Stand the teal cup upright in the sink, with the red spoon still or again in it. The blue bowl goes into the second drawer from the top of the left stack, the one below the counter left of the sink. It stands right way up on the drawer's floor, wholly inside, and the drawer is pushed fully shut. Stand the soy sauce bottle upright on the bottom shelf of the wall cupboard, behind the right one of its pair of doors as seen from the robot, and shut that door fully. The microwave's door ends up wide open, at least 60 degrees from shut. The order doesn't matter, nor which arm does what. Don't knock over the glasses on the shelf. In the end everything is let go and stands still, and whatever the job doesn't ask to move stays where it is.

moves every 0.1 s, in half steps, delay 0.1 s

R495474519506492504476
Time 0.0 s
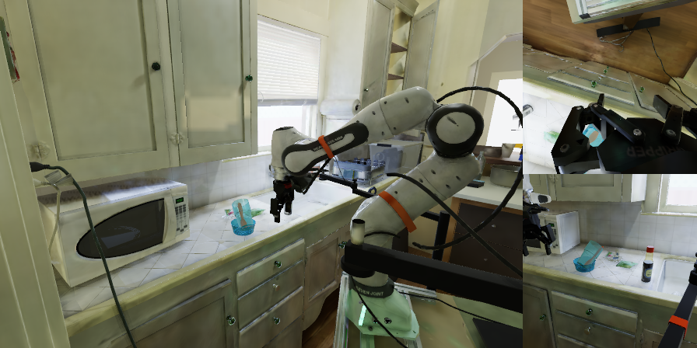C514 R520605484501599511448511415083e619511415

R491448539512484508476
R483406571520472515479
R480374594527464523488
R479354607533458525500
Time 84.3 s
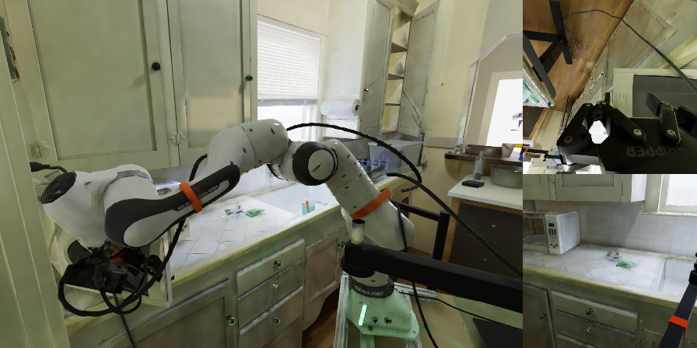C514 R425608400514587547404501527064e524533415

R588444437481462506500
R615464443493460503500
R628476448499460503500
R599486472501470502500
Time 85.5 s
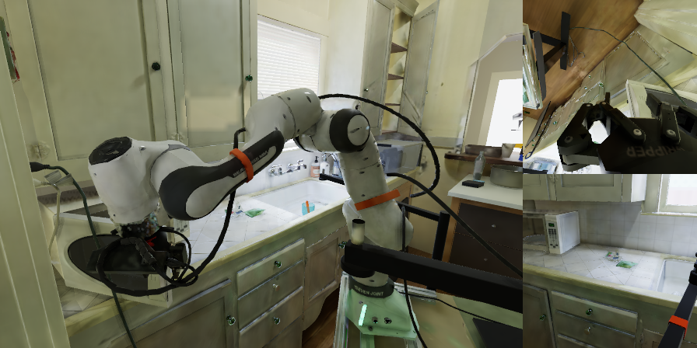C514 R442598387501593538400500503064e543515420

R509506500
R502508499
R497506497
R495502498
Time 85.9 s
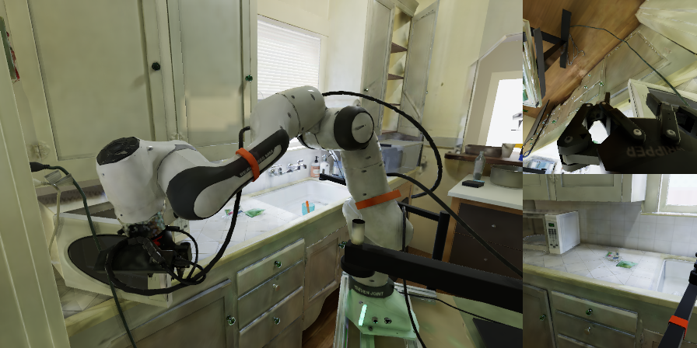C514 R444598387501592538400500502064e545514421

R494500496
R494500496
R494500496
R494500496
R494500496
R494500496
R494500496
R495502498
R497502497
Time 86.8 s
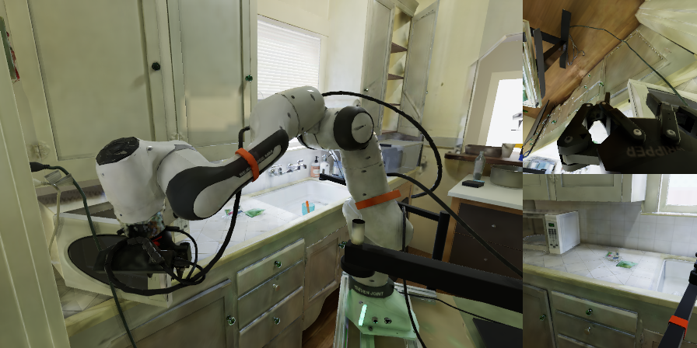C514 R443598387501593538400500502064e545514420

hold
hold
hold
R503498501
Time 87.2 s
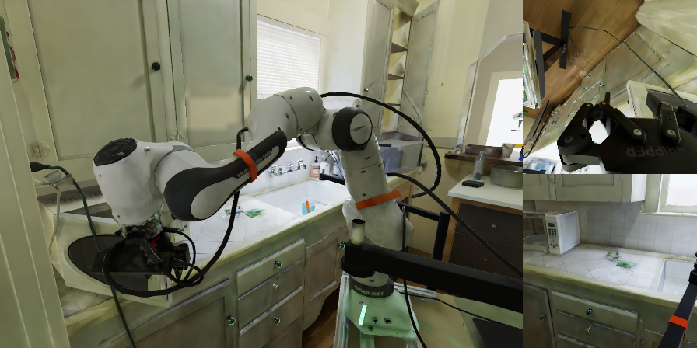C514 R442599386501593538400500502064e544514420

R503498503
R503498503
R503498503
R503498503
R503498503
R503498503
R503498503
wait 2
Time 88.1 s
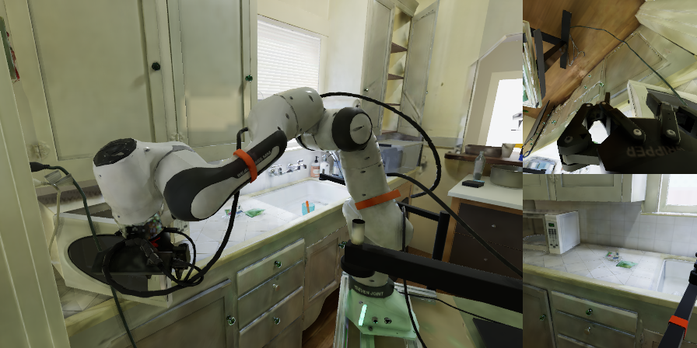C514 R443599386501593538400500502064e544514420

hold
hold
hold
hold
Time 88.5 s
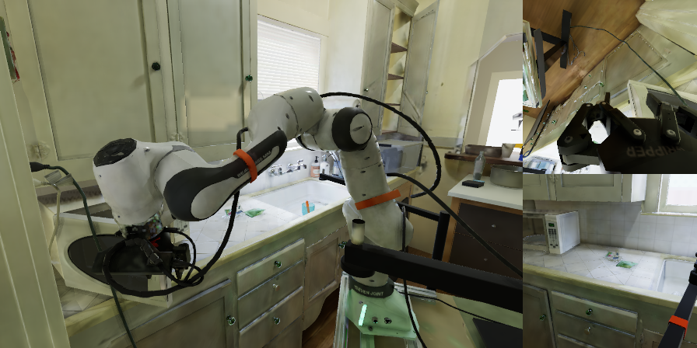C514 R443599386501593538400500502064e544514420

done
